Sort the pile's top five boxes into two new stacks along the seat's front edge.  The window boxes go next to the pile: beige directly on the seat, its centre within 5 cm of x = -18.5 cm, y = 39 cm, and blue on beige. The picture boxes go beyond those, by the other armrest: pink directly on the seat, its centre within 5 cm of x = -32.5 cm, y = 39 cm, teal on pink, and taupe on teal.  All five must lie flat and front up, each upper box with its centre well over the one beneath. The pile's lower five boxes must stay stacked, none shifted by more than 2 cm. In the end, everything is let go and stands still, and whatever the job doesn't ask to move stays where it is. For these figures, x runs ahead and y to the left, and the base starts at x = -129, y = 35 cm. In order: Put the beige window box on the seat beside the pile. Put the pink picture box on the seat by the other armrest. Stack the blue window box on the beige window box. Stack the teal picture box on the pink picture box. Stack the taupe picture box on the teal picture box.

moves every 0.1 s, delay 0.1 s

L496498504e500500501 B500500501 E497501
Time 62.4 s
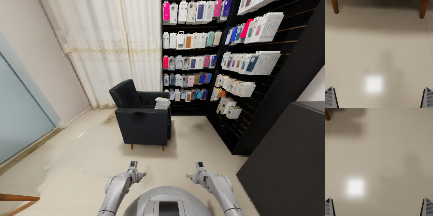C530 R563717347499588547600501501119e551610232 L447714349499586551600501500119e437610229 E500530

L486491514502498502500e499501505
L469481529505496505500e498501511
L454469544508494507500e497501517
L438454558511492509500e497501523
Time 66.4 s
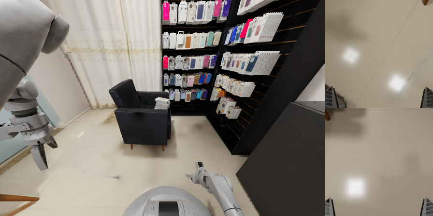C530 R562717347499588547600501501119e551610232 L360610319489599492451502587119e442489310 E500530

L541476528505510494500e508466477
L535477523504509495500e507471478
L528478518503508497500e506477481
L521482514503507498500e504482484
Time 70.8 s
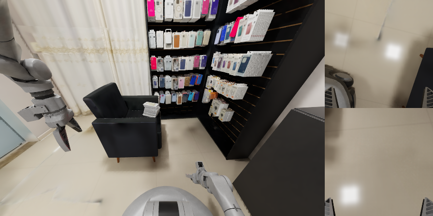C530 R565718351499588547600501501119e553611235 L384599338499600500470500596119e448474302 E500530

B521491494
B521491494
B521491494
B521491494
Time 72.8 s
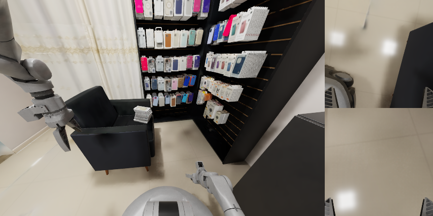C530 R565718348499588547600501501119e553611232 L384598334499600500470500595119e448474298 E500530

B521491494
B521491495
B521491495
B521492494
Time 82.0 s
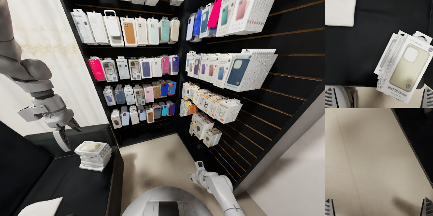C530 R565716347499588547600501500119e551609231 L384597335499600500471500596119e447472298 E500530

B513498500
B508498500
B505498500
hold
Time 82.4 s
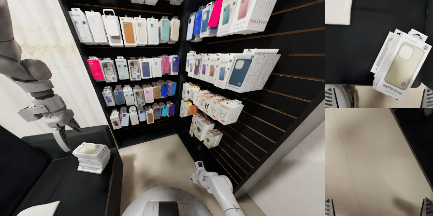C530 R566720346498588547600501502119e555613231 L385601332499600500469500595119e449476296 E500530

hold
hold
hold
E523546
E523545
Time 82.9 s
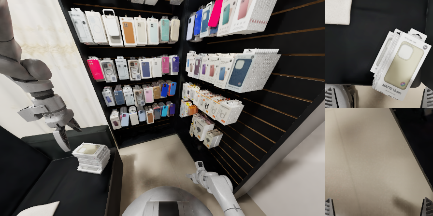C530 R566720346498588547600501502119e555613231 L385601331499600500469500595119e449476296 E500531

E511522
hold
hold
L498509505500502500484
L496518510500503500484
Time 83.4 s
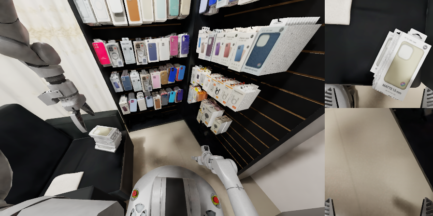C538 R574711344502588547600501494119e553604230 L392592344499600501477499597114e453468305 E504538

L494534517499514500493
L492545522499524500500
L493551523499526499500
L492551522499525499500
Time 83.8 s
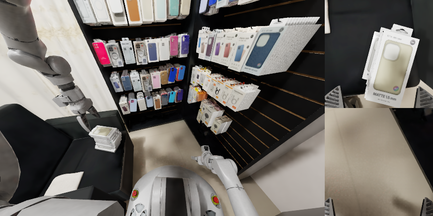C538 R574711345502588547600501494119e553604230 L389604353499600501500499600101e448476312 E504538

L494540516499516499500
L496530510499507499500
L497516503
L498507499
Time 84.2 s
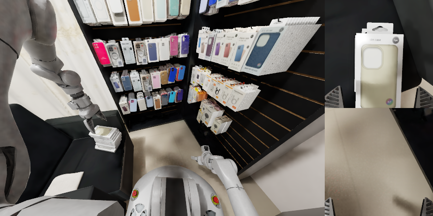C538 R574711345502588547600501494119e553604230 L387617360500600501519499598101e442489318 E504538

L500502499
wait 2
L499511499
L499520500
L498526499
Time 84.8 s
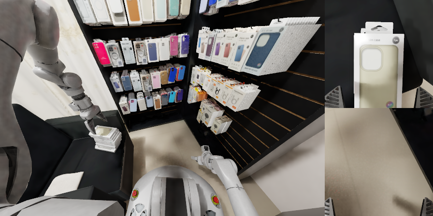C538 R574711345502588547600501494119e553604230 L387621360500600501520499598101e441491319 E504538

L497528499
L497522498
L498516498
L498508499
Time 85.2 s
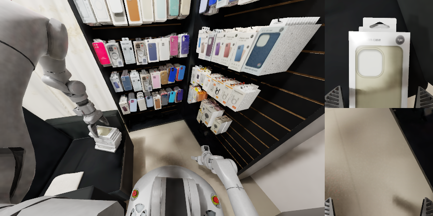C538 R574711345502588547600501494119e553604230 L387629360500600501520499598101e440497321 E504538

L498503499
hold
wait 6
L500500500500501500495
L500500500500501500495
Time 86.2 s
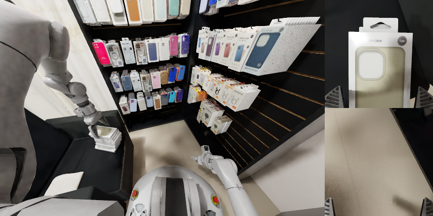C538 R574711345502588547600501494119e553604230 L387631360500600501520499598100e440498322 E504538

L501500500500500500492
L501500500500500500492
L501500500500500500492
L501500500500500500492
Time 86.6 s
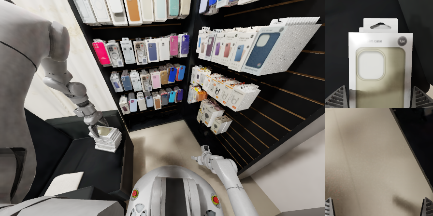C538 R574711345502588547600501494119e553604230 L387631359500600500520500598088e440498322 E504538

L500500500500500500492
L500500500500500500492
L500500500500500500495
L500500500500500500495
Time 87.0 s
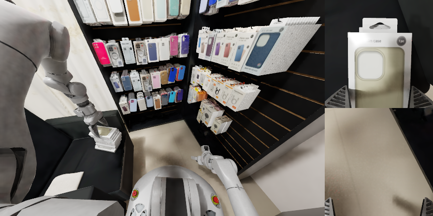C538 R574711345502588547600501494119e553604230 L387631359500600500521500598084e440497322 E504538

L500488498500500500506
L501476497
L503472477500497500500
L506476456500494500500
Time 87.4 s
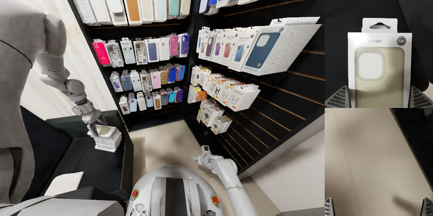C538 R574711345502588547600501494119e553604230 L387626357500600500519500598084e441493320 E504538

L509485442500487500500
L509492439500481501500
L509506439500481501500
L508517442501484500500
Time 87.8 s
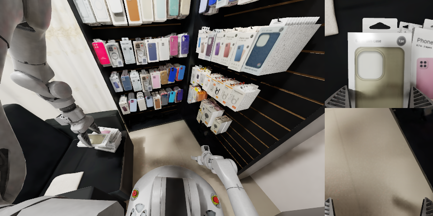C538 R574711345502588547600501494119e553604230 L390622334500600500500500600084e447483316 E504538

L505538460500491500500
L502556477499497500500
L501566488
L499565491
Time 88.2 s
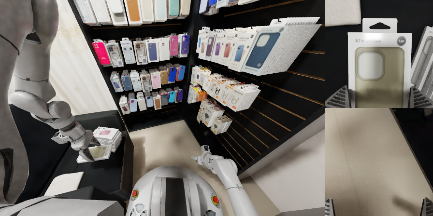C538 R574711345502588547600501494119e553604230 L393638322500600501489499599084e445488318 E504538

L498550495
L497537495
L498519498
L499507499
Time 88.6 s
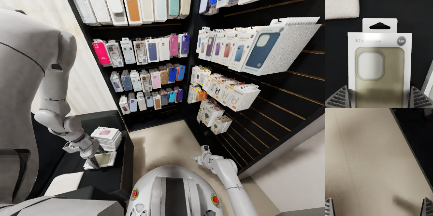C538 R574711345502588547600501494119e553604230 L392655320500600500489500599084e441502323 E504538

L499501501
L499501502
L499501502
hold
hold
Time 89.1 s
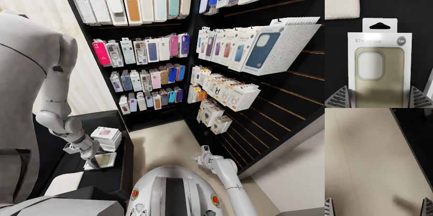C538 R574711345502588547600501494119e553604230 L392656320500600500489500599084e441503324 E504538

hold
L500505501
L500510502
L500514503
L500515503
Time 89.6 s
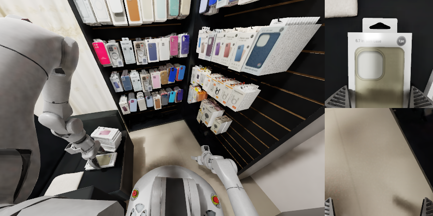C538 R574711345502588547600501494119e553604230 L392659321500600500489500599084e440505324 E504538

L499513502
L499511501
L499508501
L500506501
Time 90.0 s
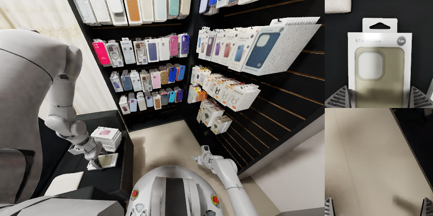C538 R574711345502588547600501494119e553604230 L392664322500600500489500599084e440509325 E504538

L500503500
hold
hold
hold
L500500499500500500519
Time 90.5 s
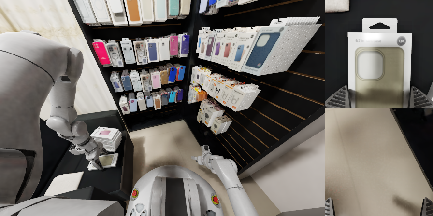C538 R574711345502588547600501494119e553604230 L392665322500600500489500599084e439510325 E504538

L500500499500500500519
L500500499500500500513
hold
hold
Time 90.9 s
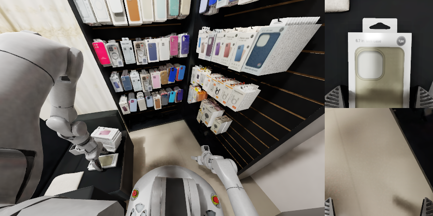C538 R574711345502588547600501494119e553604230 L392665322500600500489500599101e439510325 E504538

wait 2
L499488500
L499476499
L501457501
L503444501
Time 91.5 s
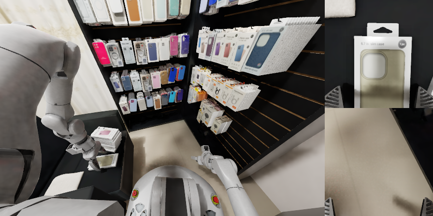C538 R574711345502588547600501494119e553604230 L391659320500600500488500599101e440504323 E504538

L504435505
L504432507
L501438524502505500500
L499445539502509500500
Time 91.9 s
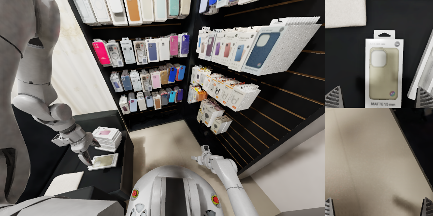C538 R574711345502588547600501494119e553604230 L392635320500600499489501599101e445487318 E504538

L495465556501515500500
L493481565501518500500
L495495566501516500500
L495500560500513500500
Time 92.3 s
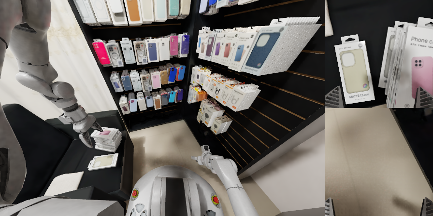C538 R574711345502588547600501494119e553604230 L390622342499600500509500600101e446483316 E504538

L497501546500508499500
L497501533500504499500
L500502516
L502501507
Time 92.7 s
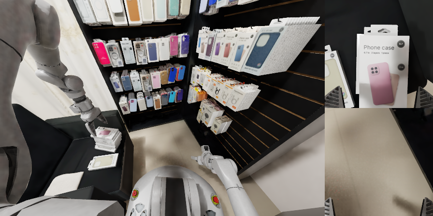C538 R574711345502588547600501494119e553604230 L388622358499600500519500598101e442490319 E504538

L503501501
L503500502
L503500502
L503500502
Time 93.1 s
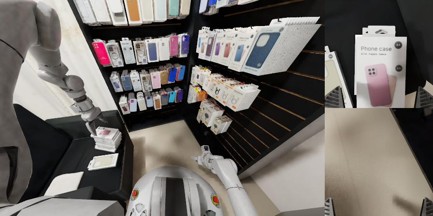C538 R574711345502588547600501494119e553604230 L388622359500600500519500598101e441491319 E504538

L502500501
hold
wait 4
L500510500
L500519501
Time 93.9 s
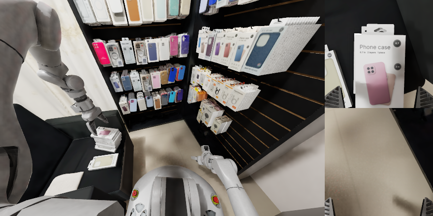C538 R574711345502588547600501494119e553604230 L388623359500600500519500598101e441492320 E504538

L498525500
L497527500
L497521499
L497515499
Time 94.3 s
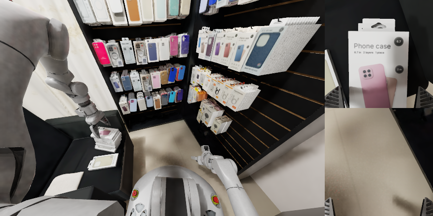C538 R574711345502588547600501494119e553604230 L389632360501600500519500598101e441497322 E504538

L498507500
L498503500
L498501501
L498501500
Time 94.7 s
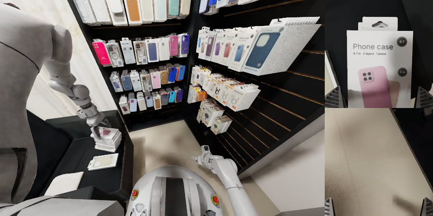C538 R574711345502588547600501494119e553604230 L389635360500600500519500598102e440499322 E504538

L498500501
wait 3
L499500499500500500495
L499500500500500500495
L500500500500500500492
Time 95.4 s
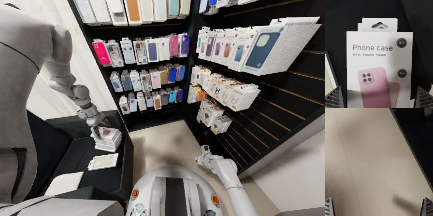C538 R574711345502588547600501494119e553604230 L388635360500600500519500598098e440499322 E504538

L500500499500501500492
L500500499500501500492
L500500499500500500492
L501500500500500500492
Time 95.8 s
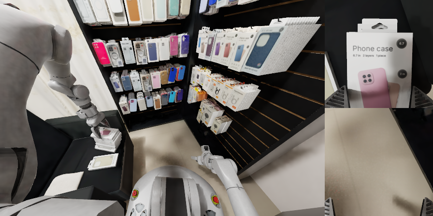C538 R574711345502588547600501494119e553604230 L388635360500600500519500598087e440499322 E504538

L501500500500500500495
L500500500500500500495
L500488498500500500506
L501476497
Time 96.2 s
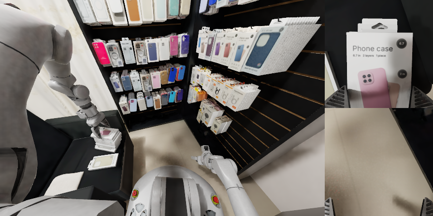C538 R574711345502588547600501494119e553604230 L388634359500600500519500598086e441498322 E504538

L505473478500499500500
L509476459
L514485445500494500500
L515493441501489501500
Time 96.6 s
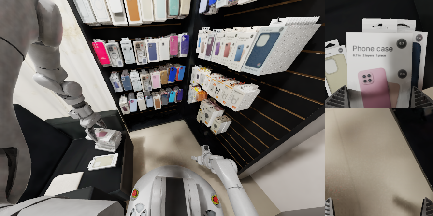C538 R574711345502588547600501494119e553604230 L391626347501600500517500599086e445488318 E504538

L513497436500486501500
L513498436500484501500
L513503438500484500500
L513507438500484500500
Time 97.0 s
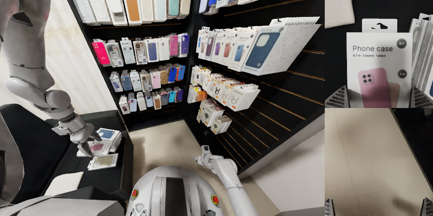C538 R574711345502588547600501494119e553604230 L397625322500600500496500600086e450479314 E504538

L512519442500488500500
L512530445500491500500
L509546454499495500500
L507558464
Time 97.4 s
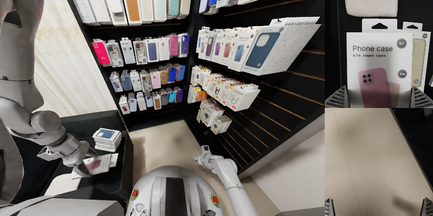C538 R574711345502588547600501494119e553604230 L401634301500600502481498598086e447481314 E504538

L504559478
L500556487
L497543494
L497532494
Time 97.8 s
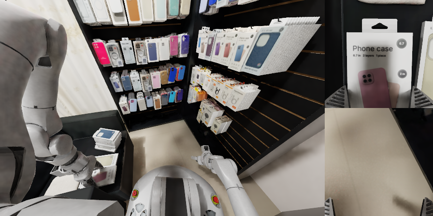C538 R574711345502588547600501494119e553604230 L403655295500600501480499598086e439498322 E504538

L498521497
L498516498
L498511500
L499508500
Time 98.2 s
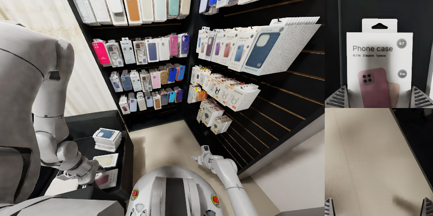C538 R574711345502588547600501494119e553604230 L403663294500600500480500598086e437506323 E504538

L499505501
L499503501
L499501501
hold
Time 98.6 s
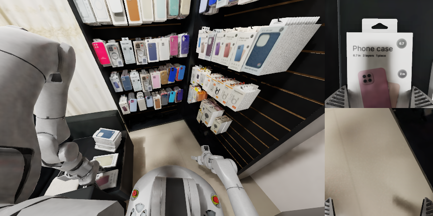C538 R574711345502588547600501494119e553604230 L403665294500600500480500598086e436507324 E504538

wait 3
L500501501500500500517
L500501500500500500517
L500500500499500500511
hold
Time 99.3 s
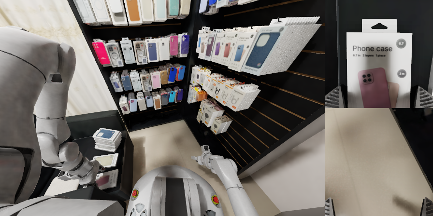C538 R574711345502588547600501494119e553604230 L402665294500600500480500598101e436508324 E504538

hold
hold
hold
L500487501
L500473500
